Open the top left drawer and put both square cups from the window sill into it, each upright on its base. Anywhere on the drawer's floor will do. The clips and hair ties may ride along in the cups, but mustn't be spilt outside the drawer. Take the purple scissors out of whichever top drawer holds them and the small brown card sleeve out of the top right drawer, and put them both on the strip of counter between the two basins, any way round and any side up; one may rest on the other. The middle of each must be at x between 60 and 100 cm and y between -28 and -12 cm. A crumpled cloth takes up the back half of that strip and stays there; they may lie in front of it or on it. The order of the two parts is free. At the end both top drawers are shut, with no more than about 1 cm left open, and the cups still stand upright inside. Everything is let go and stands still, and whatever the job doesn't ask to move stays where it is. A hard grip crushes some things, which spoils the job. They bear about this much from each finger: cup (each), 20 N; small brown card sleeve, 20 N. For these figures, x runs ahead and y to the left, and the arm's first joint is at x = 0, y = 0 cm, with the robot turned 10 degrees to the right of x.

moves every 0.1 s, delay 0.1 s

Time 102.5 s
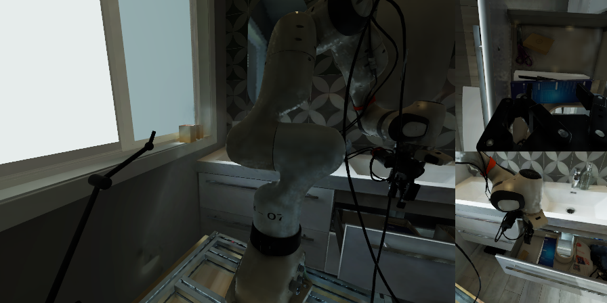C513 R648589412493599508534495594067e557455388

R504492505495504502500
R503492502496504502500
R503493500497504503500
R503493498497504503500
R503493498497504503500
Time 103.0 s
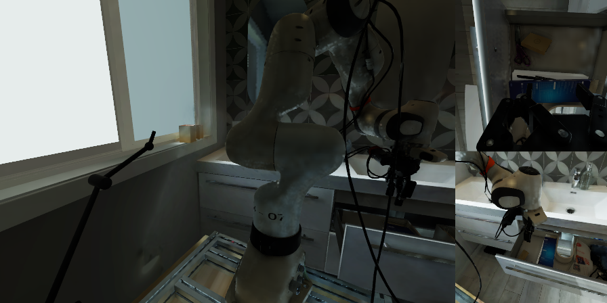C513 R649588414494600505534497594067e557455390

R502493498497504502500
R502494499498503502500
R501496500
R500498500
hold
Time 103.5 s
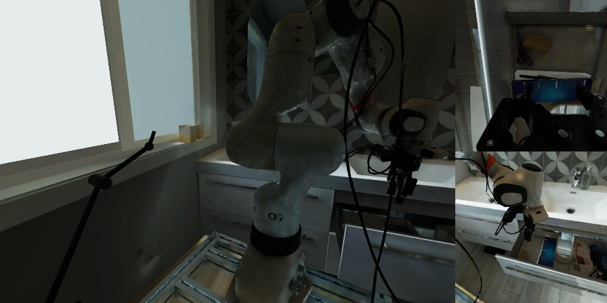C513 R649587414492600503537500593067e557455390

hold
hold
hold
hold
hold
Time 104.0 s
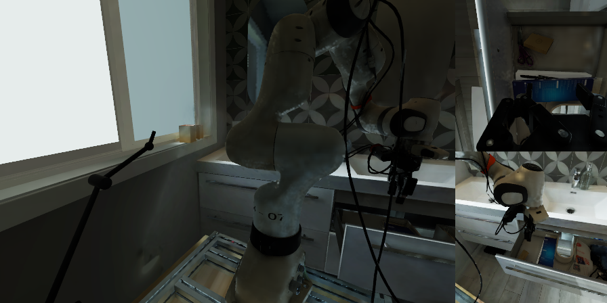C513 R649587413492600503538501593067e557455390

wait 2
R497508503499493501493
R494517504498487503493
R491526506497480505495
R491532506495476505500
R492535505495475506500
R493536506495474506500
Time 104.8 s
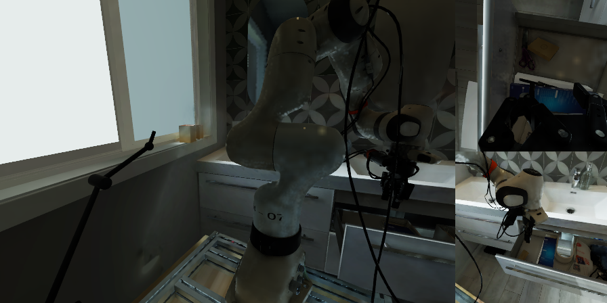C513 R646593415487599497521505598059e559458394

R493536506495474506500
R494535506495474506500
R494534506495473506500
R494533506495473506500
R494533506495473506500
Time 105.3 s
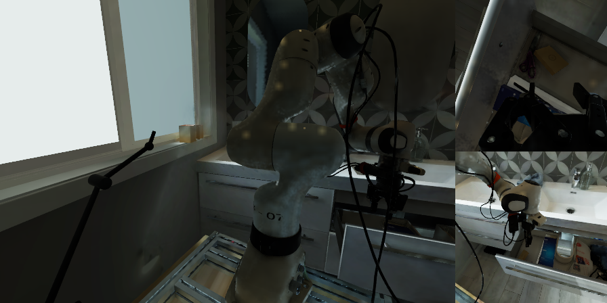C513 R641606417482597485489513598059e564466402

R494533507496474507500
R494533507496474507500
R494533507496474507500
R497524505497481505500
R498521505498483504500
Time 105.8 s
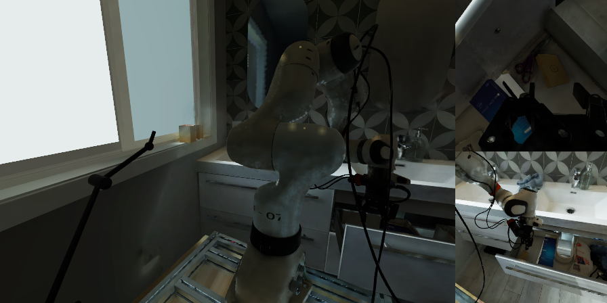C513 R637618419481594473458517589059e567473409

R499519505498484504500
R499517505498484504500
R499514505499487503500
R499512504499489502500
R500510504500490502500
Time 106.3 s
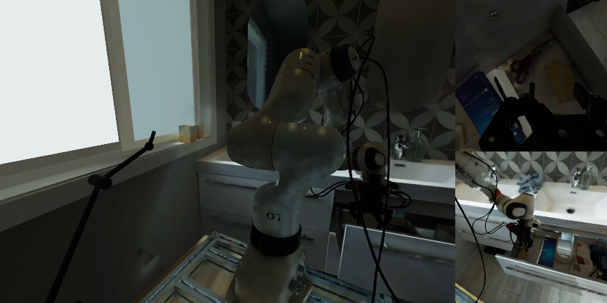C513 R635625420482592466442518580059e568479412

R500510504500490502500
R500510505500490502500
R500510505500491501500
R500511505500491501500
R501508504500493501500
